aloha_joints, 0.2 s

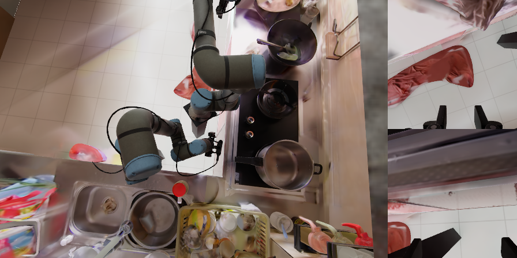R joints -14 -109 -142 4 94 30, 228 185 618, 6 40 -92, 72 -65 -24, 87. L joints 60 -83 -99 -87 91 120, -321 564 942, 0 0 -100, 51 -86 0, 35. Camera 305 -10 1849, -18 11 -98, 53 85 0
[1.054, -1.450, -1.720, -1.520, 1.584, 2.086, 0.40, -0.252, -1.906, -2.487, 0.073, 1.640, 0.523, 1.00]

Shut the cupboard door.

done
